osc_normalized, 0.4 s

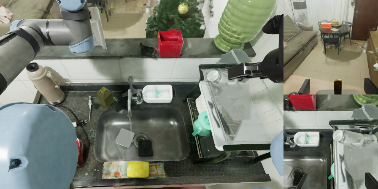R 373 -339 547, 49 -2 -87, -1 -100 2, 88. L 793 207 582, 89 23 -39, 25 -97 0, 87. Camera 83 -30 901, 55 -2 -84, -3 -100 1

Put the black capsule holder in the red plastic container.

[0.000, 0.000, 0.000, 0.000, 0.000, 0.000, -1.00, 0.000, -0.001, -0.001, 0.001, -0.004, 0.000, -0.99]
